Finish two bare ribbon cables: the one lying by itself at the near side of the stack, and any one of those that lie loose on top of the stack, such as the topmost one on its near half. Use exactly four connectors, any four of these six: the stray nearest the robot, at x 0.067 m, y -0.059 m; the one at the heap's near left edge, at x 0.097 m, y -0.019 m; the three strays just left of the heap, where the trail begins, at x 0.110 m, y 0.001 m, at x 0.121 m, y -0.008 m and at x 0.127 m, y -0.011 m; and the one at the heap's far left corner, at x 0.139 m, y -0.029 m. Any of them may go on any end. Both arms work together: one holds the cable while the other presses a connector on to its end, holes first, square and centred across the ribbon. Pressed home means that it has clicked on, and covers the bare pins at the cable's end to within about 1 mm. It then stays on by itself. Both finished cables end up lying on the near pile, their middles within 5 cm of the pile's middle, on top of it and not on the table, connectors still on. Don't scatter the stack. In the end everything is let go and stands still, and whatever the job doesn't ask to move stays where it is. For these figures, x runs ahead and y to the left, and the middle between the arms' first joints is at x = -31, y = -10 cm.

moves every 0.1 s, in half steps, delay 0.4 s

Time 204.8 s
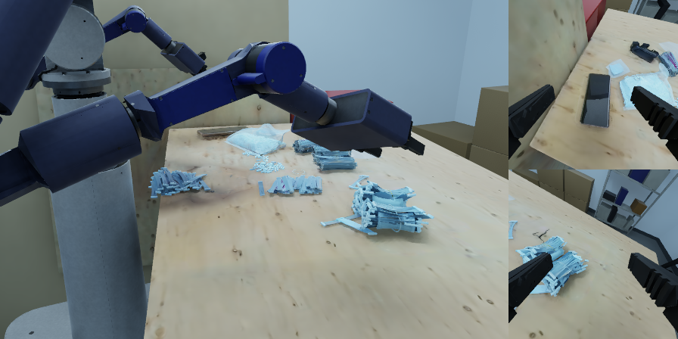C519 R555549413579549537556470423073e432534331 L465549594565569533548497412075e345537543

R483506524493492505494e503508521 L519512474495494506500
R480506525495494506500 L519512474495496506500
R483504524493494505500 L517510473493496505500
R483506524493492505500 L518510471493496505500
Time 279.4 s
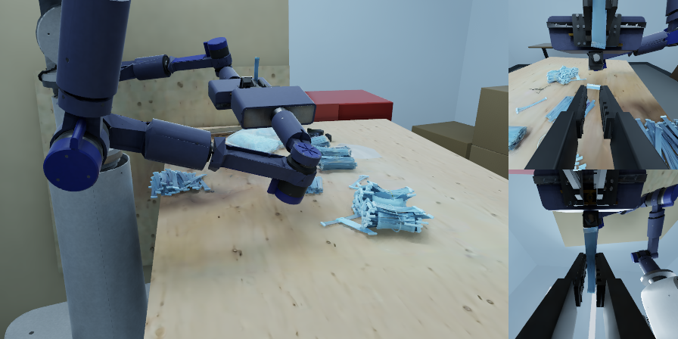C519 R500533492472473592404500470008e438538402 L499549495530520406405501470012e392540575

L500494497
L503492497
L501492498
L501494498
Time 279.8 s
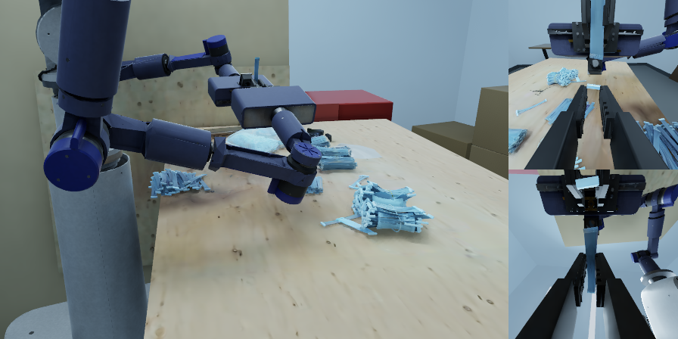C519 R500533492472473592404500470008e438538402 L499547495529519406405501470012e392540575

L500494497
L500494497
L501492498
L501492498
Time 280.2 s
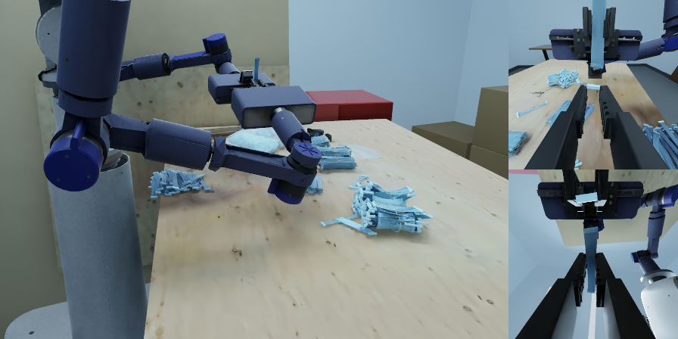C519 R500533492472473592404500470008e438538402 L499546494529519406405500470012e392540574

L501494498498500499500
L500494500
L498496499
hold
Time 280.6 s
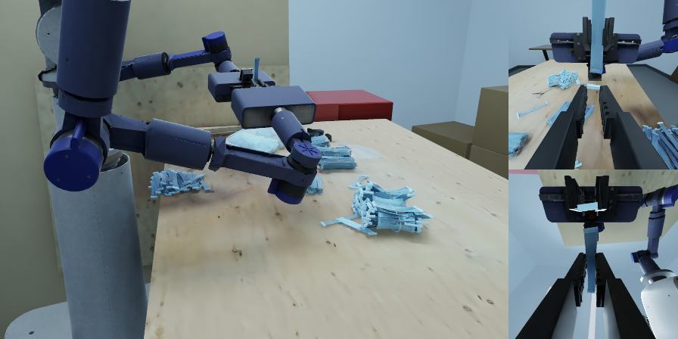C519 R500533492472473592404500470008e438538402 L499545494530518406405500470012e392540574

hold
hold
hold
L501498498
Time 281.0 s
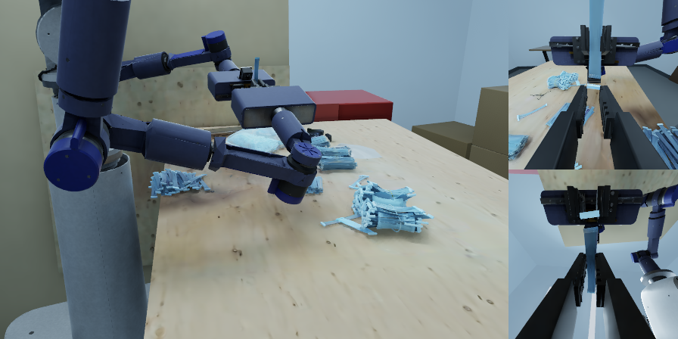C519 R500533492472473592404500470008e438538402 L499544493529518406405501470012e392540574

L501494498
L500492500
L500494500
L501494498
L501494498
L501492498
L501494498
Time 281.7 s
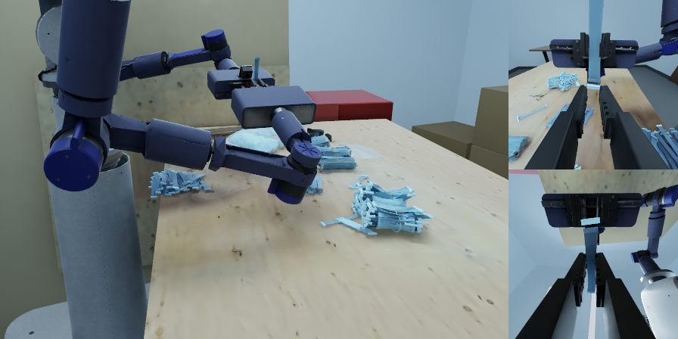C519 R500533492472473592404500470008e438538402 L499543493529518406405500470012e392540574

L501494498
L500492500
L500492500
L501494498
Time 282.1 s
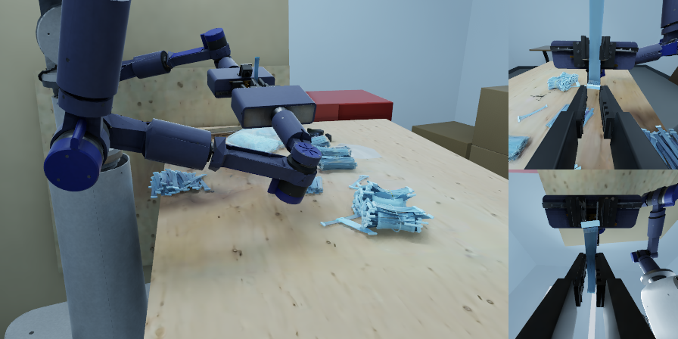C519 R500533492471472592405500470008e438538402 L499542493530518406405500470012e392540574

L500494497
L500492497
L501490498
L501492498
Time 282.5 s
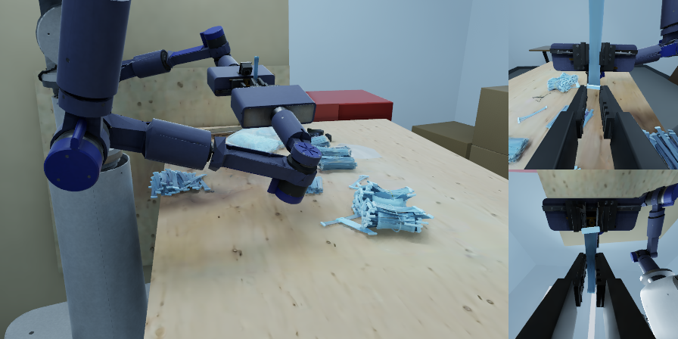C519 R500533492471472592405500470008e438538402 L499541493529518406405500470012e392540574

L501492498
L500490497
L500488497
L500500500
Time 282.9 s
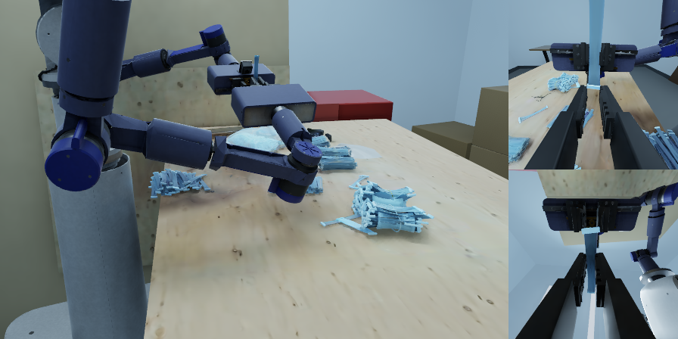C519 R500532492471472592405500470008e438538403 L499540493530519406405500470012e393540574

L500500500
L501496498
L500496497
L498496499
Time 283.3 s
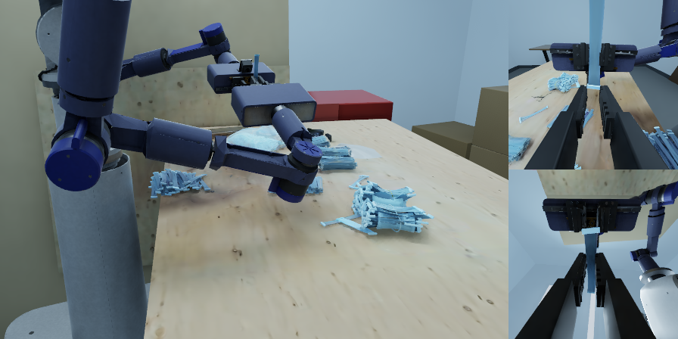C519 R500532492471472591405501470008e438538403 L499540493529519406405500470012e393540574

L500496500500500500511
L500496497500500500511
L501498498500500500506
hold
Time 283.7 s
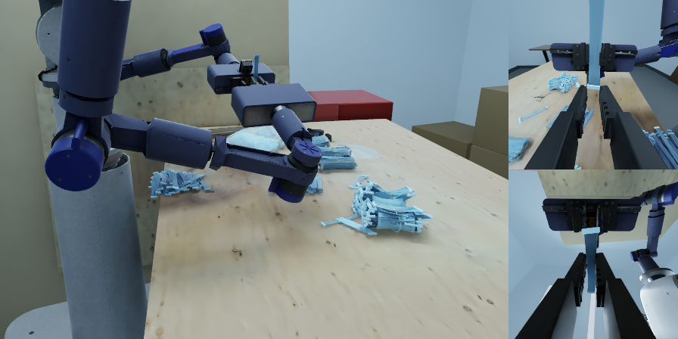C519 R500532492471472592405500470008e438538403 L499540493529519406405500470014e393540574

hold
hold
L495504512
L492508522502500501500
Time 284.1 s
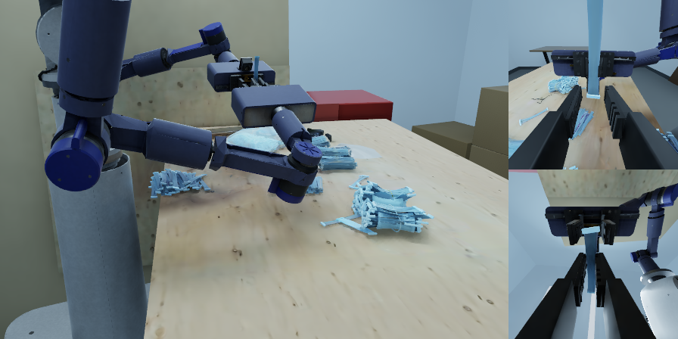C519 R500533492471472592405500470008e438538403 L499539492530518406405500470022e393539574

L494512526
L497508516
L498512512511498506500
L499520517520498511500
L499522523522500511500
L501512514513500506500
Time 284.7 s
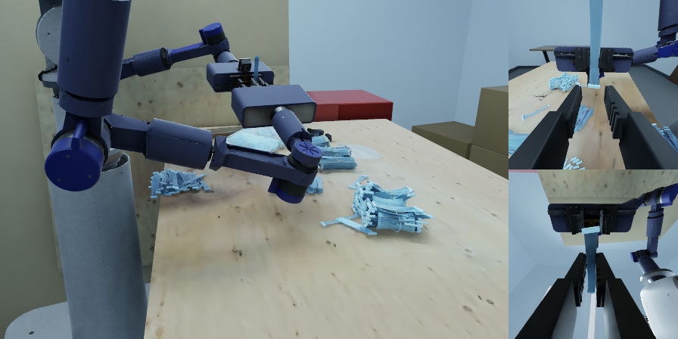C519 R500533492471472592405500470008e438538403 L499540496530519406405500470022e392539577

L501514511513498506500
L501522514521498512500
L502520517522498511500
R500500500508510471500 L503518518521498509500
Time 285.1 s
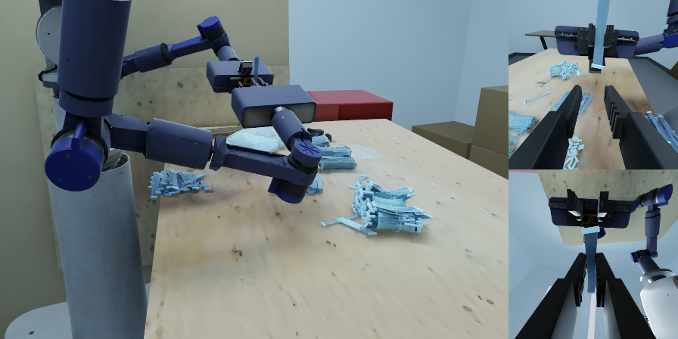C519 R500533492471472592405500470008e438538403 L498544500529533410405496468022e394537582

R500500500518518443500 L502524517522498511500
R498500499518518443500 L503522515522498511500
R500500500517518441500 L503522515522498511500
R500500500518518437500 L502524517524498509500
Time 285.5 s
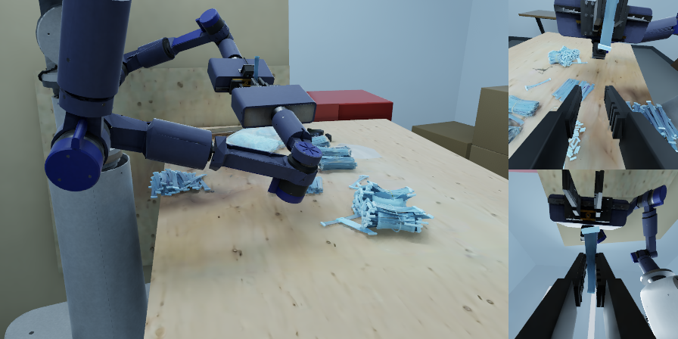C519 R500533492472473592404510474008e438538402 L498548502527547416406493466022e397535584

R500500500519518438500 L502522517524496509500
R500500500518518440500 L502522517522496511484e525492495
R500500500518518440500 L503524515522498511484e528492492
R500500500519518438500 L503524515522496511493
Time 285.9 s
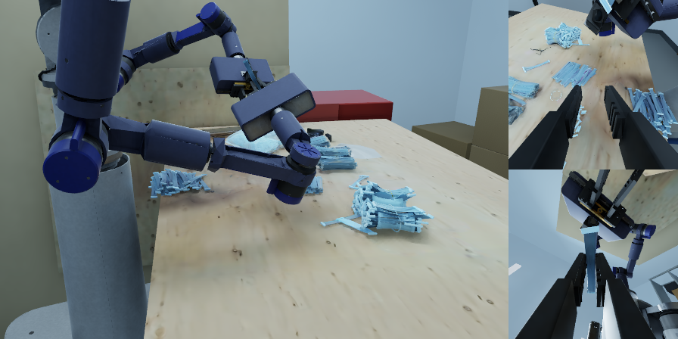C519 R499533492472473592418556491008e438538401 L498553506523563426407491463022e403533587

R500500500518518443500 L503524515521496509500
R500500500516516446500 L503524515519498508500
R500500500517516444500 L503524515519496508500
R500500500512512460500 L502518510516496506500
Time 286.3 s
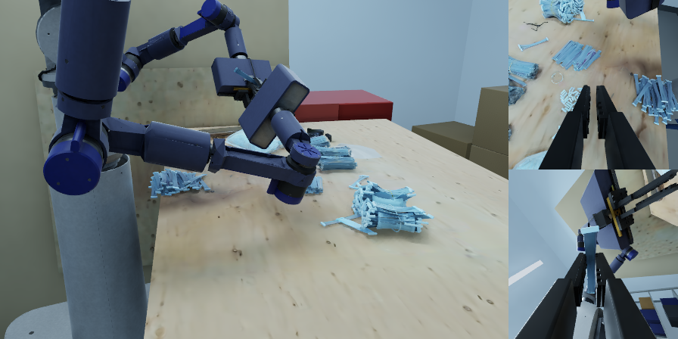C519 R500533492472473592458590514008e438539400 L499559510519577439410490458004e409531586

R500500500512512463500 L502518510516498506500
R500500500515514450500 L501524514518496507500
R500500500516516446500e506504487 L501524514519496508500
R500500500513512459500 L500518510515498507500
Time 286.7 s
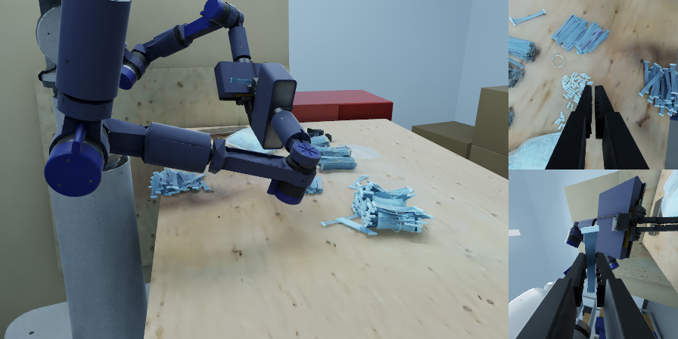C519 R500533492472473592490596526008e439539399 L499563512517585449411490455003e413529586

R500500500513512462500 L502518510516498506500
R500500500515514453500 L503524513518496507500
R500500500515514450500 L503524513518496507500
R500500500511512458500 L501520511516496506500
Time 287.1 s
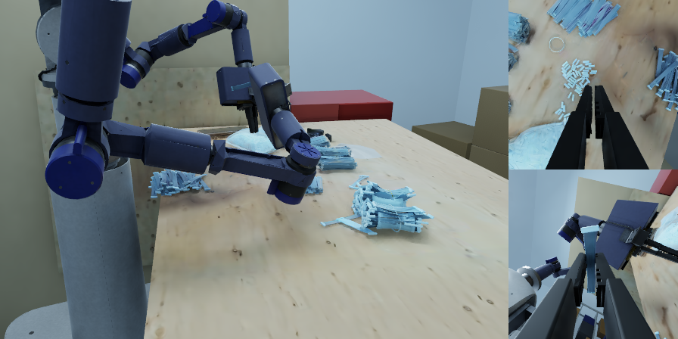C519 R499533492472473592528589535008e439539398 L499568514513591460413491452002e417528584

R500500500512512460500 L502520510516496506500
R500500500514514457500 L501522511516498506500
R500500500513512459500 L502520510515498504500
R500500500511510465500 L502518510515496504500
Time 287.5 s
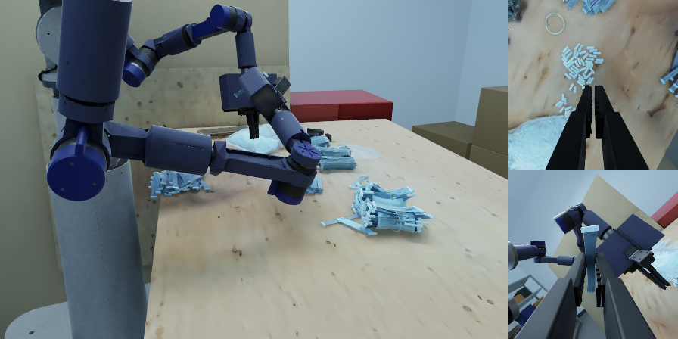C519 R499533492471473592563566540008e439540397 L499574517508596474415493448003e422526582

R500500500508510471500 L501516508512498505500
R500500500509508474500 L501514506510498503500
R500500500509508474500 L501514506510498503500
R500500500507508475500 L501512506509498502500
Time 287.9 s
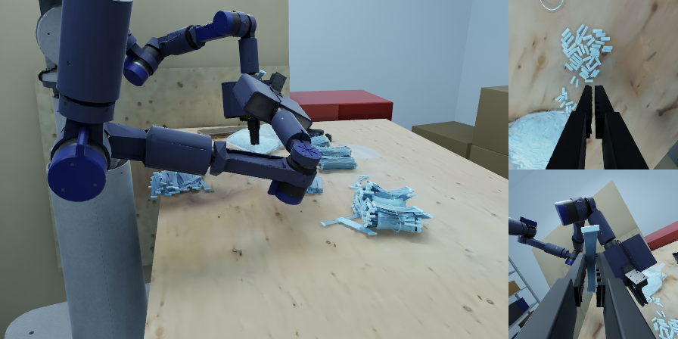C519 R500533492471473592583541538008e440540396 L499578519505599485416496445002e425525579

R500500500506506479500 L501510506507498504500
R500500500505506481500 L501510506507498504500
R500500500505506481500 L502508504507498501500
R500500500506504484500 L502508504506498502500
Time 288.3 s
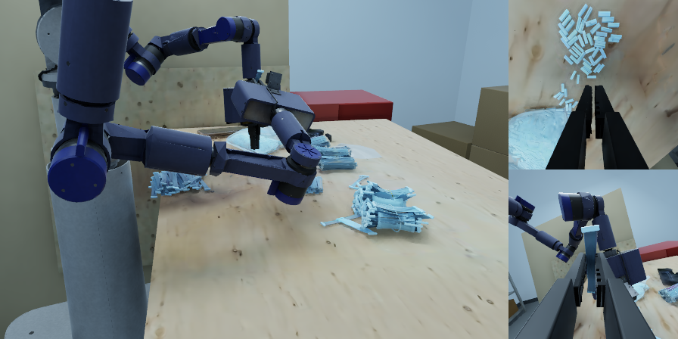C519 R500533492472472592591524535008e440540396 L499580521504600491417498444002e427524577

R500500500504504485500 L501508506506498502500
R500500500503504487500 L500506503
R500500500505504488500 L500506503504500501500
R500500500504502493500 L500504503
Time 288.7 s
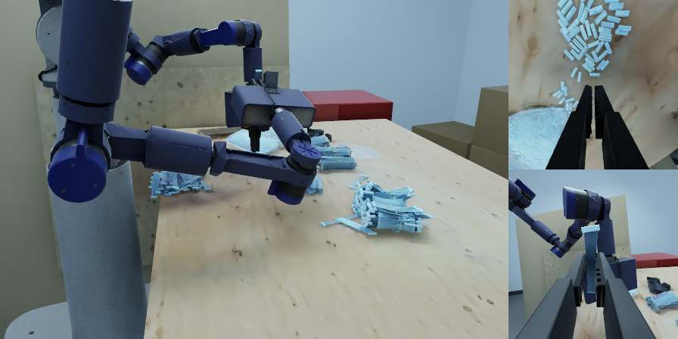C519 R500533492472473592594509532008e440540396 L499582522501600496418499443002e429523575

R500500500495500496500 L499504502
R500500500490500497500 L497506500
R499500502490500497500 L497506500
R499500502490500497500 L497506500
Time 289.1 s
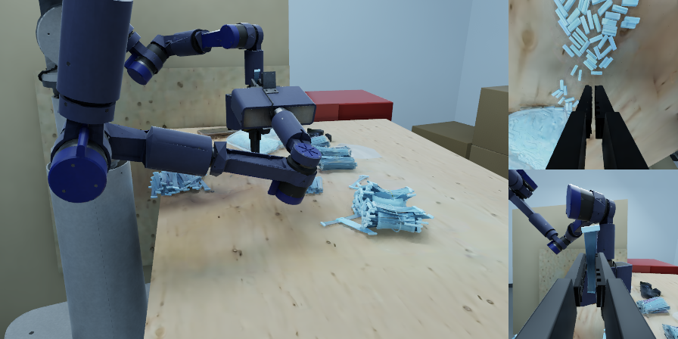C519 R500533492472472592596500530008e440540396 L499584522501600499418500442002e430523575

R500500500490500497500 L497506500
R500500500494500498500
R498500499491500498500 L498504499
R498500499484500497500 L497504500
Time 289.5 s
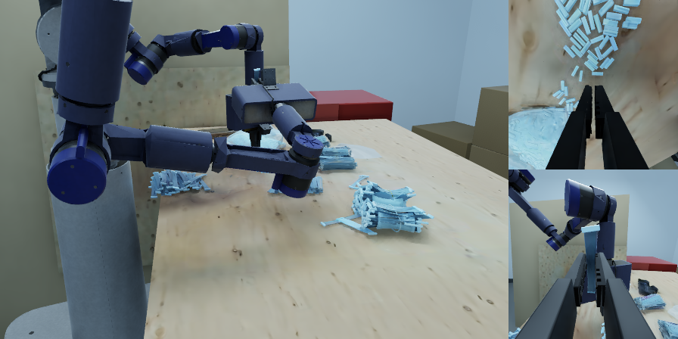C519 R500533492471481594596500530008e440540394 L500584522501600499418501443002e430523574

R501500498482500493500 L496506499
R501500498490500497500 L497504500
hold
hold
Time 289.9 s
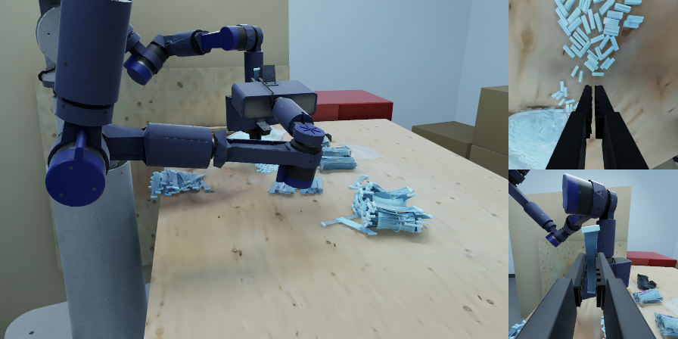C519 R500533492471488595595501530008e440541393 L499585522501600499418501443002e429523574

hold
hold
L498502499
L497506500
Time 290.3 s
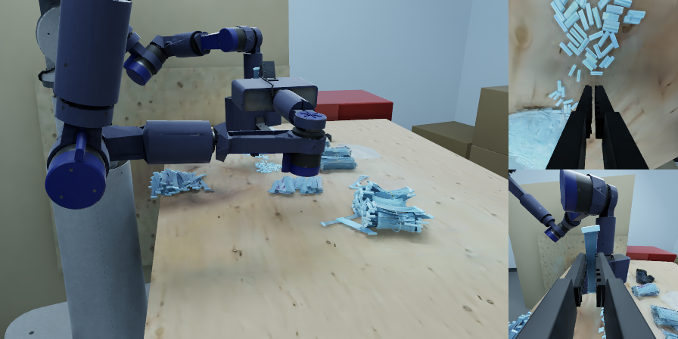C519 R500533492470493595596500530008e440541392 L499585522501600499418501442002e429524575

L496506502500502500500
L494506501
L496504499
L498504499
L500506500
L500508500
L500506500
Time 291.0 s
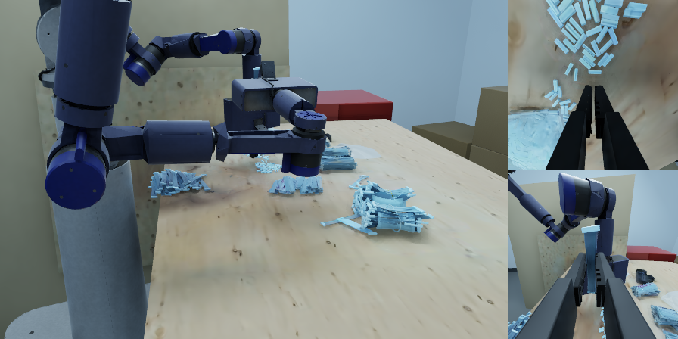C519 R500533492470493595596500530008e440541392 L498586522501600499418501443002e428524575

L500506500
L500506500
L500506500
L500506500
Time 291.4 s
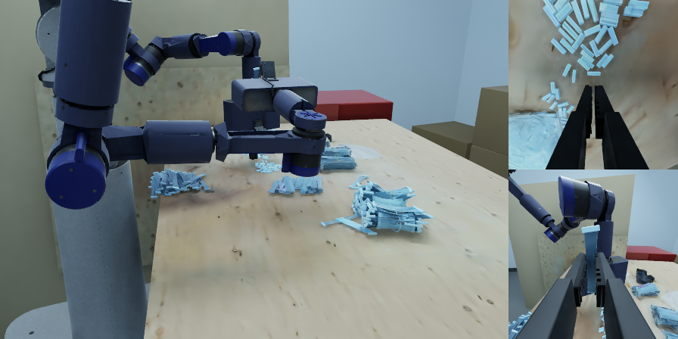C519 R500533492470493595596500530008e440541392 L498588522501600499418501443002e428524575

L500508500
L498508499
L498506499
L500506500
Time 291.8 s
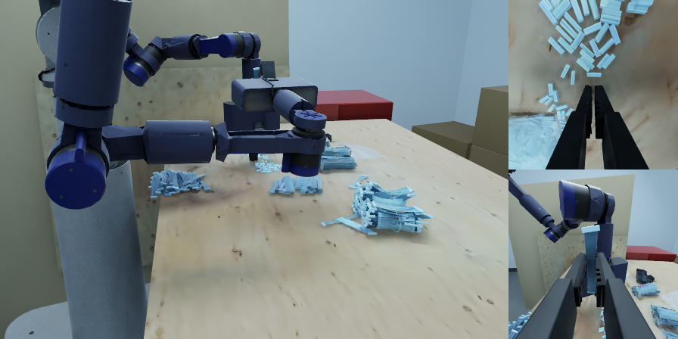C519 R500533492470493595596500530008e440541392 L498589522501600499418501443002e428524575

L500506500
L500500500
hold
hold
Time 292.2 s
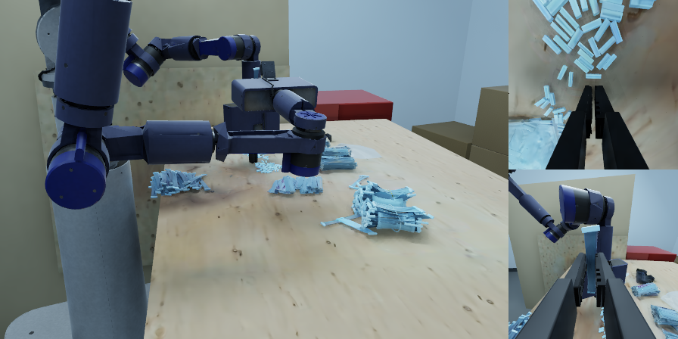C519 R500533492470493595596500530008e440541392 L498590522501600499418501443002e427525574

L500498500
L497496500
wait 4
L504498498
L507496498
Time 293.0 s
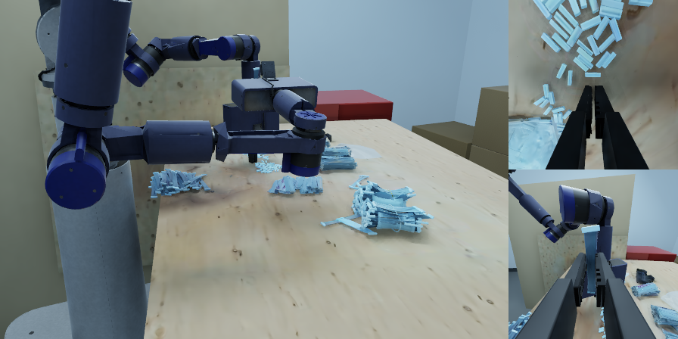C519 R500533492470493595596500530008e440541392 L498590522501600499418501443002e427525574

L504496498502500501520
L501498498500500500520
L498500499500500500510
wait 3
L503500497
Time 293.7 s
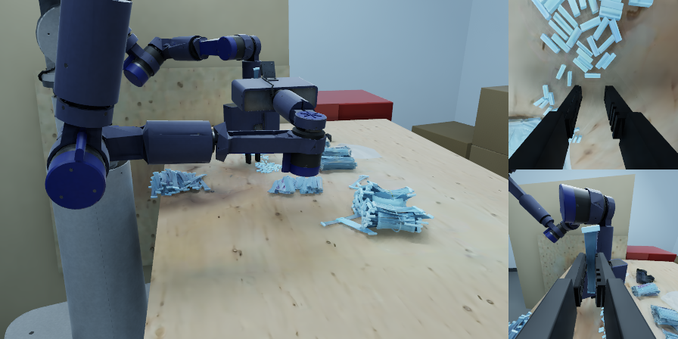C519 R500533492470493595596500530008e440541392 L498590522501600500418500443022e428524574

L504500495
L505500494
L504500493
L504500493
L504500493
L504500493
L502500494
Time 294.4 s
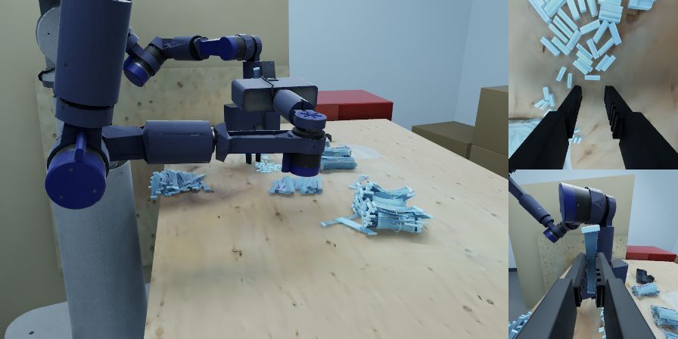C519 R500533492470493595596500530008e440541392 L498590521500600500418500443022e428524573

L504500495
L504500495500502500500
L504500493
L504500493
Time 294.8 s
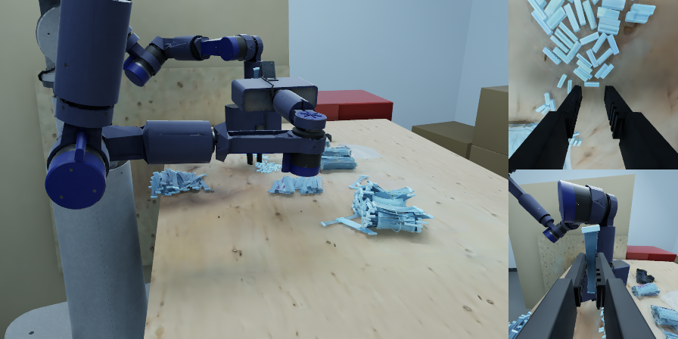C519 R500533492470493595596500530008e440541392 L499590520501600500418501443022e429524572

L504500495
L503500497
hold
hold
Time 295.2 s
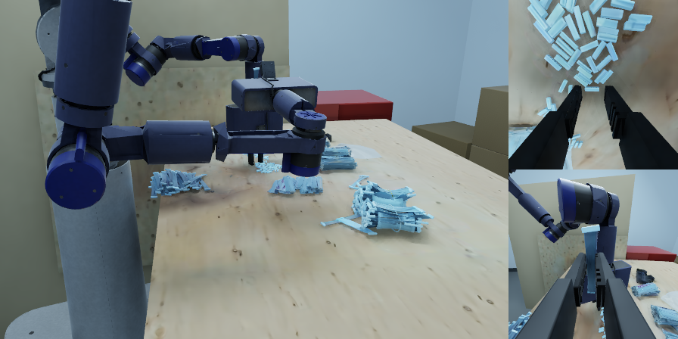C519 R500533492470493595596500530008e440541392 L500590519501600500417501444022e430524571

hold
hold
L500502500500500500486
L500500500500500500486
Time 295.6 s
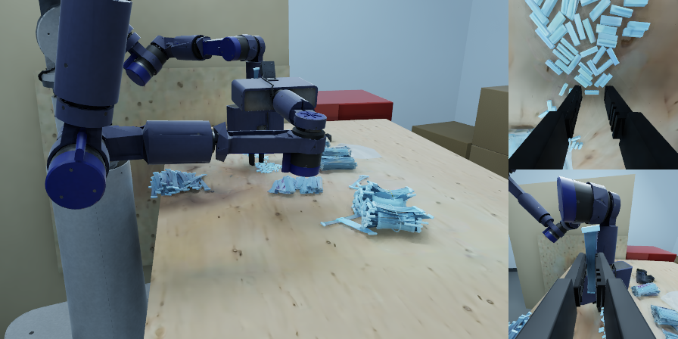C519 R500533492470493595596500530008e440541392 L500590519500600500417500444022e430523571

L500500500500500500493
hold
hold
hold
L500488500498500499506
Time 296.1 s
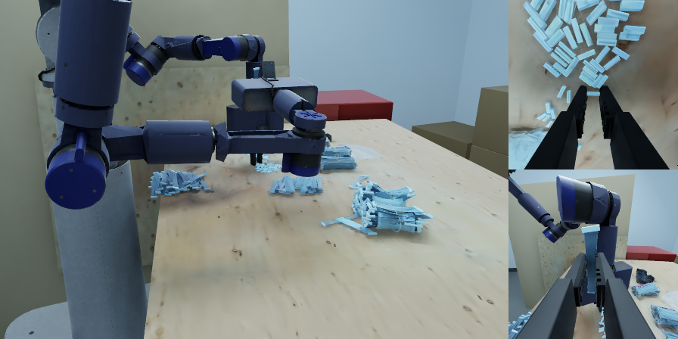C519 R500533492470493595596500530008e440541392 L500590518500600500417500444012e430523571

L500474497
L499468489485506496500
L500466482472512490500
L498470480469512487500
L497474479468512489500
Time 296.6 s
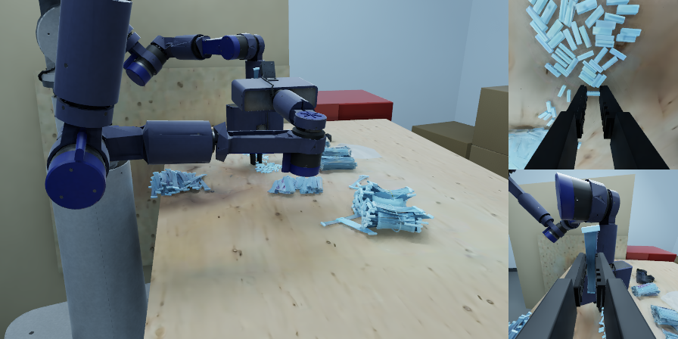C519 R500533492470493595596500530008e440541392 L500587517502600497417500445012e429524573

L495474481468510489500
L497474482469508487500
L497476479467508486500
L495476481467508486500
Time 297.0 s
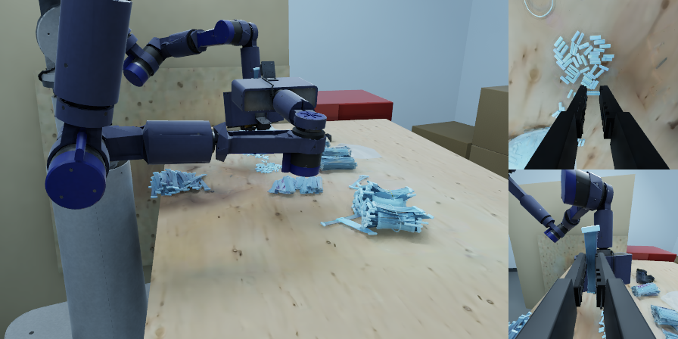C519 R500533492470493595596500530008e440541392 L501580514509597477412497453012e424526578

L495476481467506486500
L497476482467506486500
L497476482467506486500
L497476482466504488500e453520495
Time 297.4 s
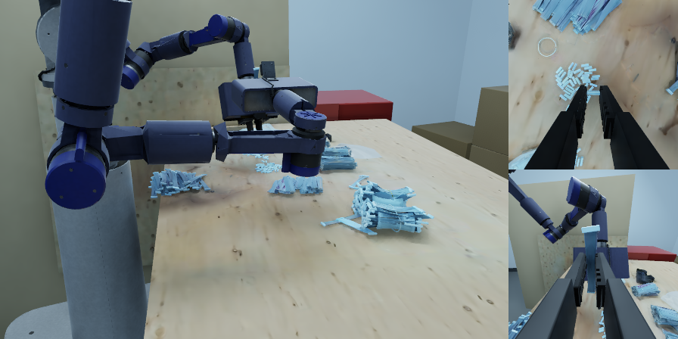C519 R500533492470493595596500530008e440541392 L500574509516587454409496460012e414529584

L495478481466504488500e452520489
L497478479467502486500
L497476479467502486500
L497476482466502488500
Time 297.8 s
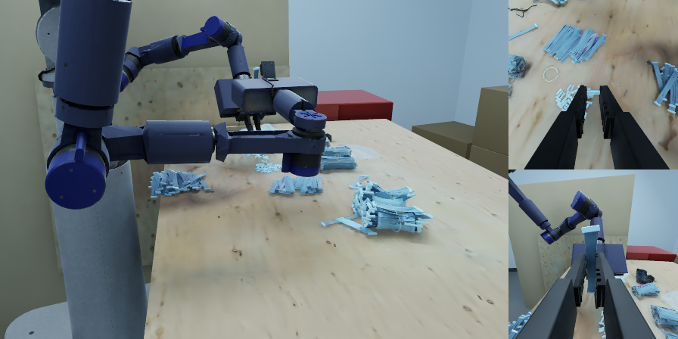C519 R500533492470493595596500530008e440541392 L500568505522571434406497465012e405533586

L497476482466502488500
L497476482466502488500
L495474481463500488500
L497474482463500488500
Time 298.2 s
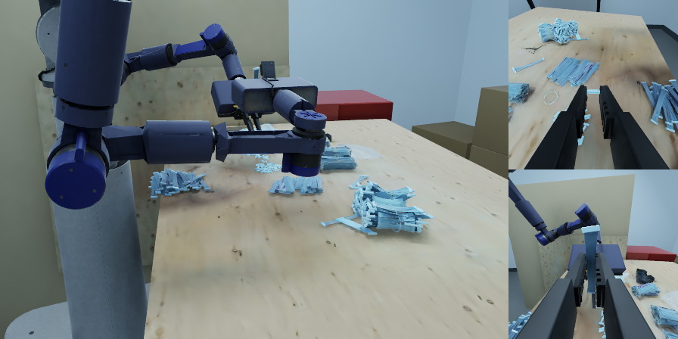C519 R500533492470493595596500530008e440541392 L500563501527551418405499469012e397536583

L498452480474500491500
L502428478483500496500
L502454488491500498500
L500488497
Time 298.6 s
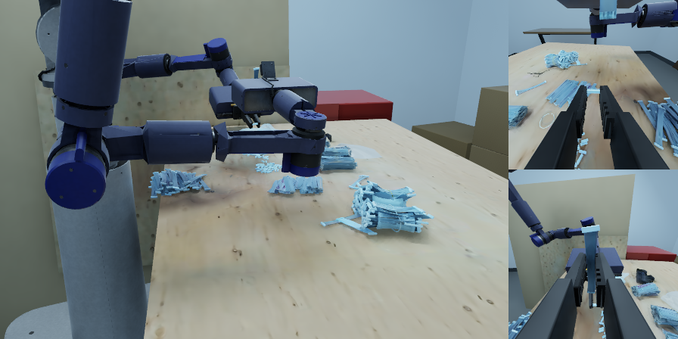C519 R500533492470493595596500530008e440541392 L499558498529525408405501470012e392539578

hold
hold
R500500503 L500498500
R501498506
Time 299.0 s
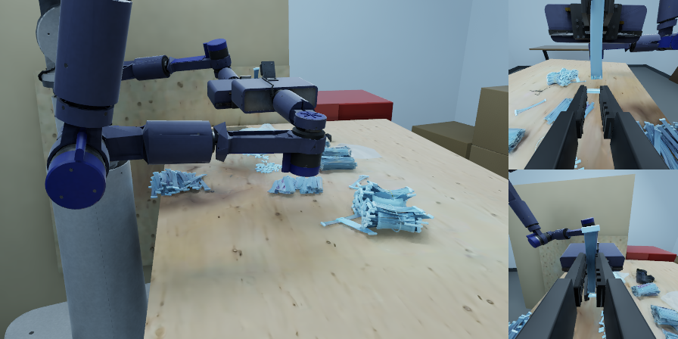C519 R500533492470493595596500530008e440541392 L499549495530517406405500470012e391539576

R502498507 L501498498
R502500507 L501496498
R502500504
hold
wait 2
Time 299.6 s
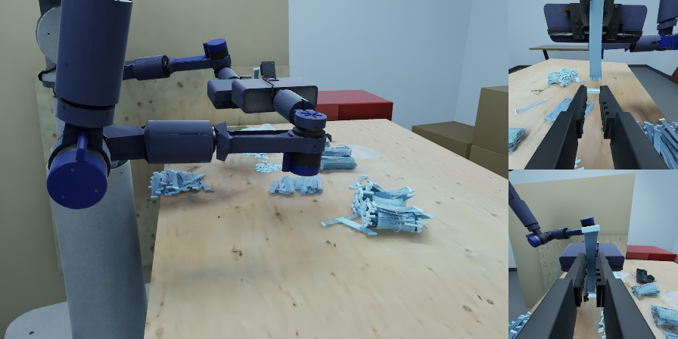C519 R500533493470493595595501530008e440541392 L499549495530517406405500470012e391539576

hold
L500496500
L498494499
L498494499
L501494498
L501494498
L500492500
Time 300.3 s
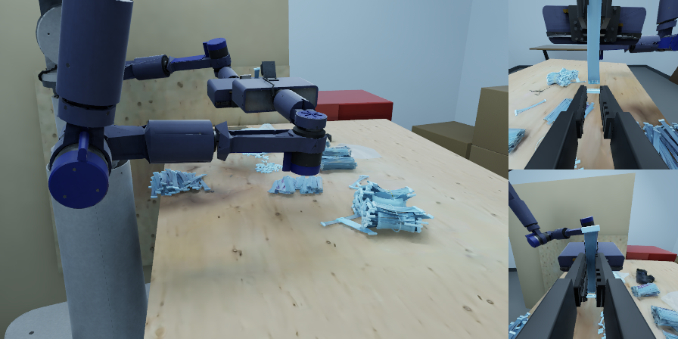C519 R500533493470493595595501530008e441541392 L499548495530517406405500470012e391539576

L500492500
L501494498
L500494497
L500492497
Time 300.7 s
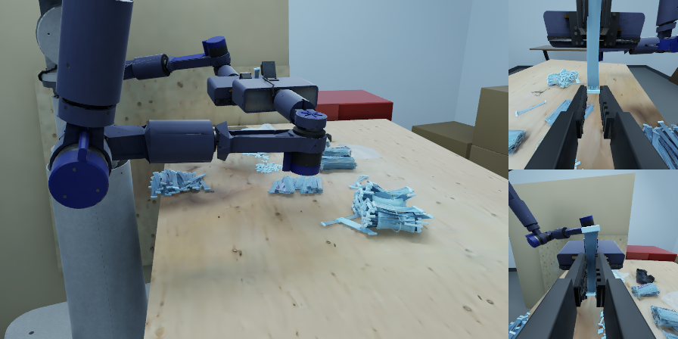C519 R500533493470493595595501530008e441541392 L499547495530517406405500469012e391539576

L500492500
L500492500
L501492498
L500492497
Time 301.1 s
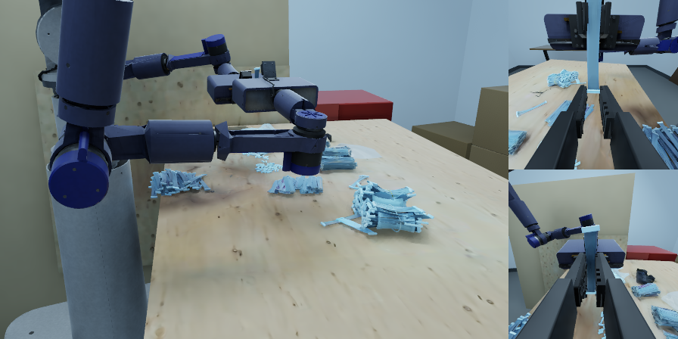C519 R500533493470493595595501530008e441541392 L499546494530518406405500469012e391539576

L500492497
L500490497
L500490497
L500500500
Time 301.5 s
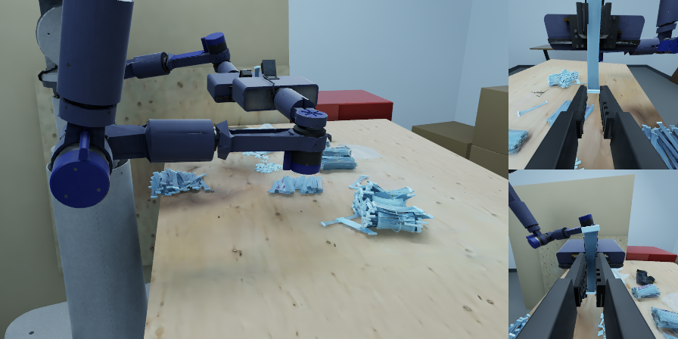C519 R500532493470492595595501530008e441541393 L499545495530518406405500469012e391539576

L500500500
hold
hold
hold
